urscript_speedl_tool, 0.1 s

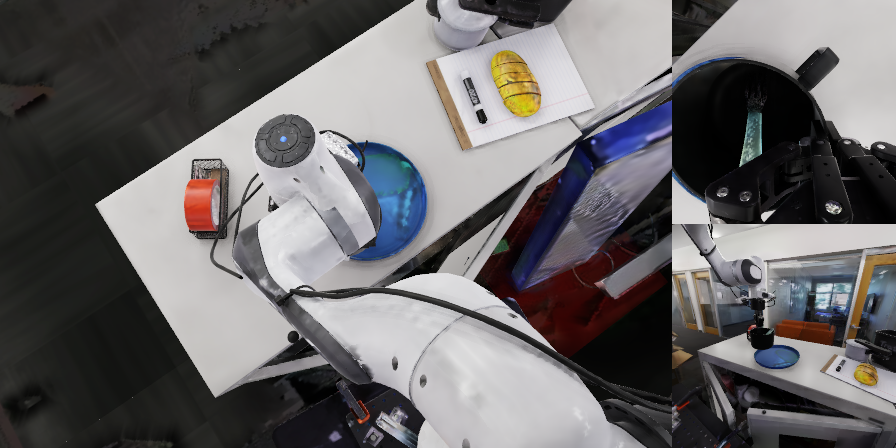R -46 861 210, 4 100 -2, -100 4 7, 5. Camera 994, 0 97 22, 100 0 0

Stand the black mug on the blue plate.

speedl(in_tool([-0.085, -0.095, 0.062, 0.00, -0.02, -0.45]), a=5)
rq_move(255)
